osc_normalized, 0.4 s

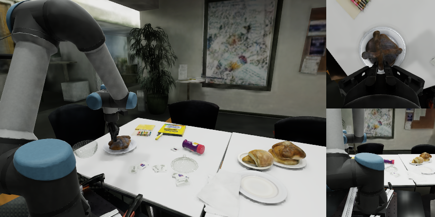R 467 328 64, 0 0 -100, -30 -95 0, 15. Camera -164 -453 512, 79 55 -28, 57 -82 -2

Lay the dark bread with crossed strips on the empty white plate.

[-0.001, -0.003, 0.000, 0.004, -0.009, 0.001, -0.21]
